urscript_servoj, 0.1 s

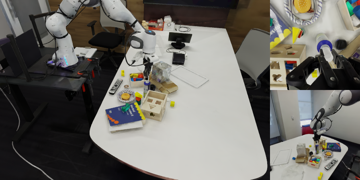R joints 3 46 -16 -95 14 138 -9, 668 -124 186, -1 -2 -100, 19 98 -3, 26. Camera 752 -1228 955, -12 77 -63, 99 16 0
servoj([0.0592, 0.7984, -0.2706, -1.6555, 0.2514, 2.4127, -0.1551])
rq_move(179)

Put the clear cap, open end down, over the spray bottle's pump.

servoj([0.0466, 0.8011, -0.2609, -1.6670, 0.2818, 2.4259, -0.1923])
rq_move(255)
